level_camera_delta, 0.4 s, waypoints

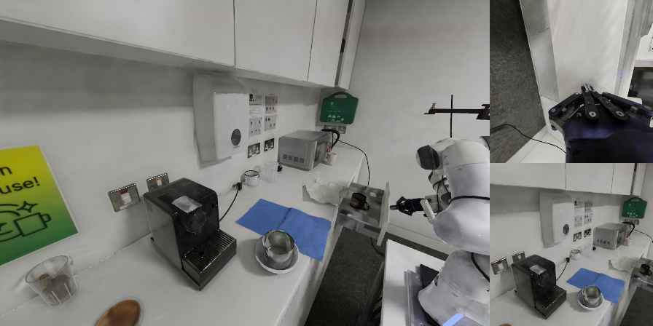R 947 658 908, -68 53 51, -41 -85 35, 0. Camera 545, 0 36 93, 100 0 0

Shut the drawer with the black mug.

R452500553502504499499
